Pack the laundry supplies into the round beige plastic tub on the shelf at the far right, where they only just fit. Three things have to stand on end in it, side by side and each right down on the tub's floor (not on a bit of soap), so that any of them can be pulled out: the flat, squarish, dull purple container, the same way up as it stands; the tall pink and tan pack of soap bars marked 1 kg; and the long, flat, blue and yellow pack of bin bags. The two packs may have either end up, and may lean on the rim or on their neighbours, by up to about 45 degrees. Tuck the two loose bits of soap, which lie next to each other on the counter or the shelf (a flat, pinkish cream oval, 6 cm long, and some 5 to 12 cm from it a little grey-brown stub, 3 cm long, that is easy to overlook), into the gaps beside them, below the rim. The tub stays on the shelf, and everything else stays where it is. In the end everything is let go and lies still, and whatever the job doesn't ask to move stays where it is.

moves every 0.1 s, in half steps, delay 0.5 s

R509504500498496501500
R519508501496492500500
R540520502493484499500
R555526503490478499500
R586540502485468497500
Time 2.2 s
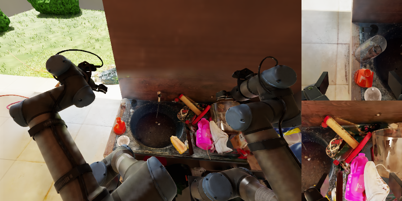C548 R606625369502587549600502492088 L425628381505588548600497494087

R601546500482460496500
R624558499477454492500
R631562497478450490500
R639564494477450488500
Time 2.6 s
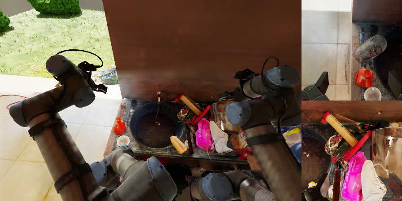C548 R610628369500589546600501498088 L425628381505588548600497494087

R638562493479448487500
R638562493479450484500
R640562492478448482500
R642564491478450482500
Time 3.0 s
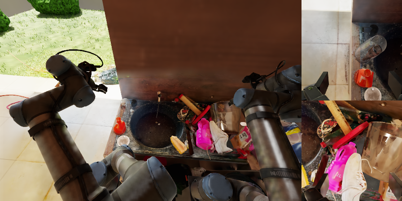C548 R629637369493594534597499523088 L425628381505588548600497494087

R643562492478450482500
R642564491479450484500
R642562491478450482500
R642562491478448482500
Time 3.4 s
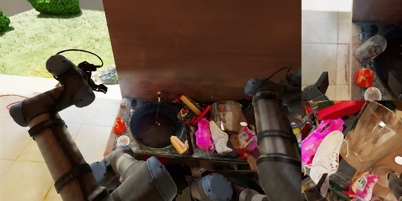C548 R657650368493598517583496556088 L425628381505588548600497494087

R643562492480448481500
R644560490481446479500
R644558490484444477500
R635558487488444475500
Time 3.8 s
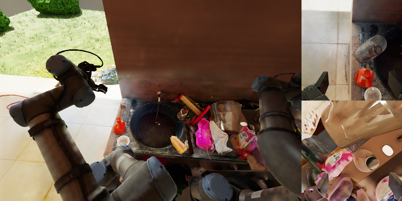C548 R679659366499600504563497577088 L425628381505588548600497494087

R629560489491446475500
R606562488492454477500
R593562489494460481500
R564556491498474488500
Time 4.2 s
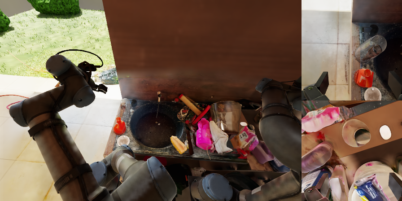C548 R705671365512599494534502594088 L425628381505588548600497494087

R549550493498484492500
R526538497498494497500
R516528496
R505514497
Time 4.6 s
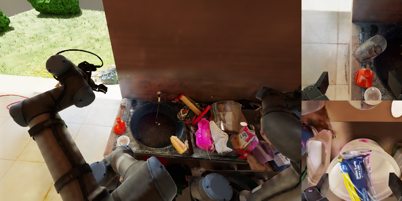C548 R726681363529596495503504600088 L425628381505588548600497494087

R503506498
hold
hold
hold
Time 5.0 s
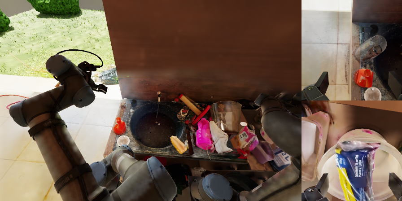C548 R734689362534594497493505600088 L425628381505588548600497494087

hold
R503504498
R505510497
R511522496
R513534495501502502500
R516546496
R517554497
R516552500
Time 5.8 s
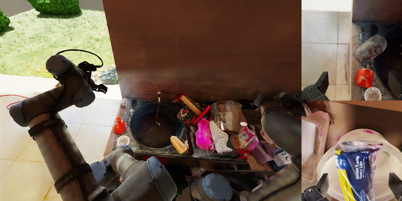C548 R735691362534594497493506600088 L425628381505588548600497494087

R515548498
R509536500
R506528499
R502516499
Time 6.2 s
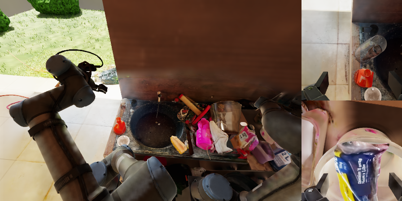C548 R738697361533594497494505600087 L425628381505588548600497494087

R502512499
R500506500
R498504501
hold
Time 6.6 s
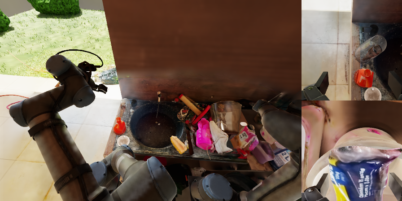C548 R741704361533594497494505600087 L425628381505588548600497494087

hold
R498502501502498499460
R498502501502500499460
R500500500500500500460
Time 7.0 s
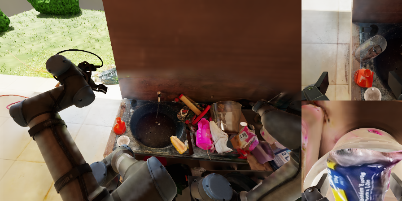C548 R741706361533594497494505600087 L425628381505588548600497494087

R499500498498500501460
R500500500500500500460
R500502500500500500460
hold
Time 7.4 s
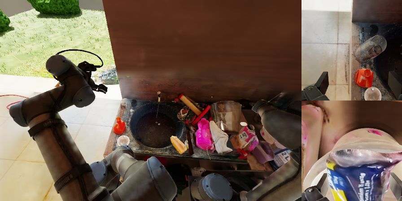C548 R741706361534594497494505600082 L425628381505588548600497494087

hold
hold
hold
hold
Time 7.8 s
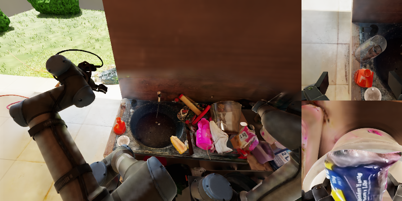C548 R741706361534594498494505600076 L425628381505588548600497494087

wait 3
R500494500
R500490500
R498480505
R500468512502500499490
R500458532504504500490
R499456547507506501490
R494462575511510503490
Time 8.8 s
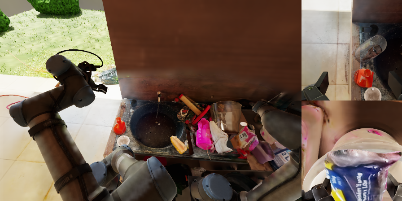C548 R741706361533594497494505600076 L425628381505588548600497494087

R492472587514514504490
R490484607516518505490
R488492613518520504490
R486500616518520504490
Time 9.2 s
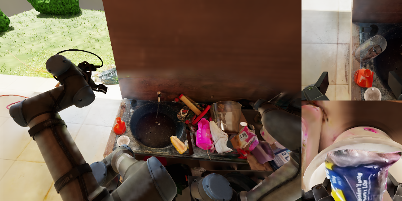C548 R741701364533594497495504600076 L425628381505588548600497494087

R486500614520520503490
R488506596515518503490
R490510584513514502490
R492514560507508501490
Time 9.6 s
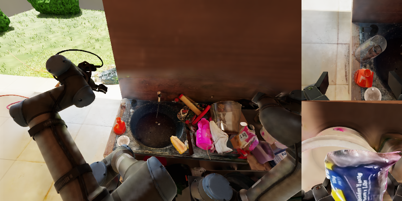C548 R739697380531595502504496600076 L425628381505588548600497494087

R493514545504504500490
R497512523
R500510512
R501506502
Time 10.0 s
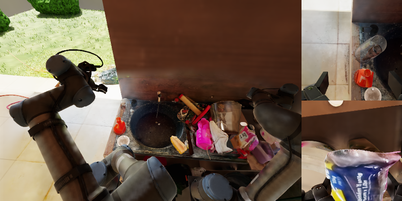C548 R737698399530595509516486598076 L425628381505588548600497494087

hold
hold
hold
hold
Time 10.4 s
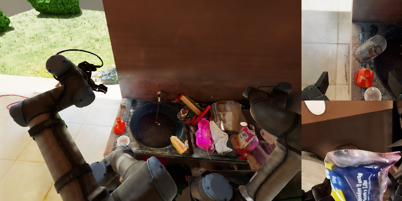C548 R736701406529595510519484597076 L425628381505588548600497494087

R500502500
R500504500498502501490
R500512500
R500516500498502504490
R501518502
R500518500
R500514500
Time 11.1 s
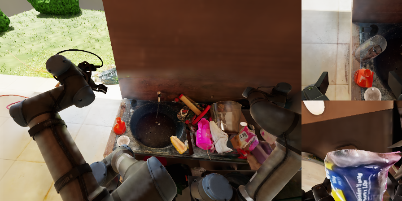C548 R736702406530595510519483597076 L425628381505588548600497494087

R500510500
R500506500
hold
hold
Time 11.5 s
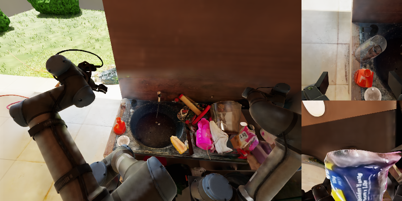C548 R736705406528595509520485597076 L425628381505588548600497494087

hold
R498500501498500501514
R498500501498500501512
R498500501498500501512
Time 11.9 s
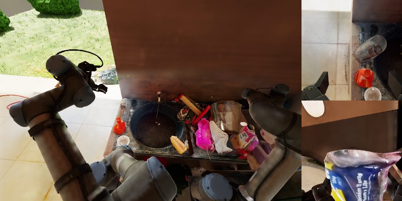C548 R736706406528595509520485597076 L425628381505588548600497494087

R500500500500500500508
R498496501
R496492500
R490474499
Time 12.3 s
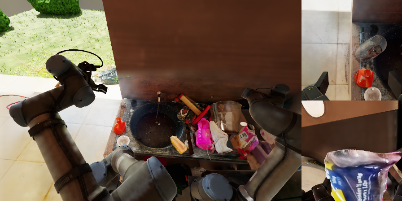C548 R736706406528596509520485597077 L425628381505588548600497494087

R486456496
R481426495
R480408493
R479394496
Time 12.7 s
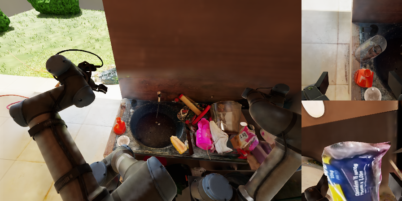C548 R736706406528596508520486597087 L425628381505588548600497494087

R483398494
R486422496
R491444496
R496472500
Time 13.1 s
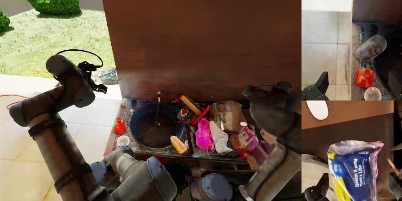C548 R733698405527596508520486597087 L425628381505588548600497494087

R500484500
R500494500
R502496499
R501496497
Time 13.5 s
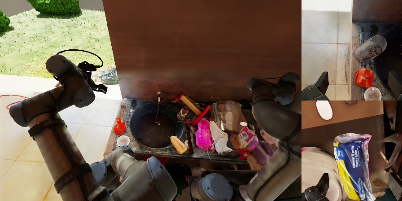C548 R730683405527596508520486597087 L425628381505588548600497494087

R500496500
hold
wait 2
R493506499499498503479
R486512499500496504479
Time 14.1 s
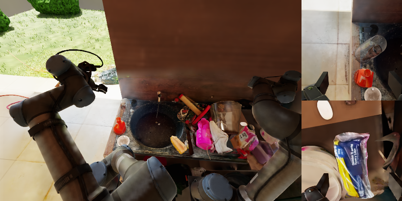C548 R730680405528596508520486597087 L425628381505588548600497494087

R467528498499490510480
R452538497497486515500
R430554489495478524500
R416562481493474529500
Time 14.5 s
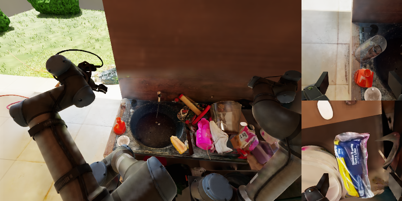C548 R729680405528596508520486597087 L425628381505588548600497494087

R415574472491472533500
R425576469491472533500
R447584468492476527500
R461588467492478523500
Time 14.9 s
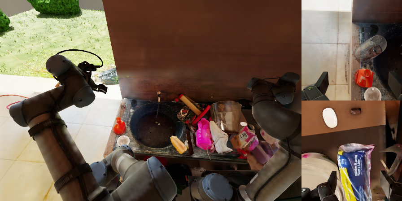C548 R724685404521597508515488598066 L425628381505588548600497494087

R485586474495486515500
R498580480495490512500
R508570491498496505500
R509560495
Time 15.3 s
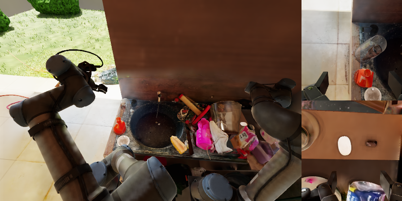C548 R710697399501600505500495600066 L425628381505588548600497494087

R506542499
R501532497
R497518499
R497512499
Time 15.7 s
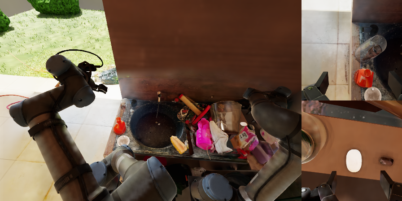C548 R707711395492600502492498600066 L425628381505588548600497494087

R497506499
R497504499
hold
hold
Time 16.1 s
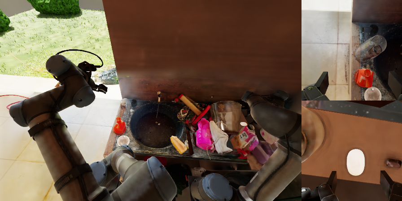C548 R708718395491600502491498600066 L425628381505588548600497494087

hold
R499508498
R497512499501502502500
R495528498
